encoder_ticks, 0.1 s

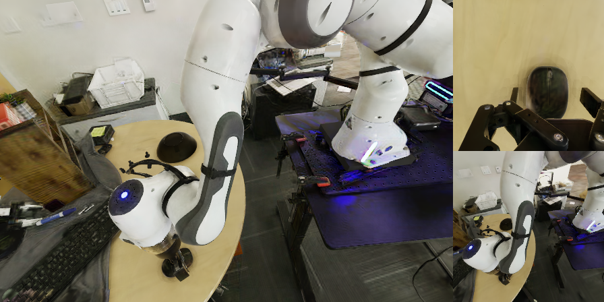R joints 9 59 13 -92 -20 147 6, 611 245 25, -3 -1 -100, -44 90 1, 88. Camera 428 460 661, 1 -71 -70, -99 8 -10
2156,2716,2194,1004,1820,3715,2120,88

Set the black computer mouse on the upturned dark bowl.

2163,2744,2190,1037,1806,3722,2119,48
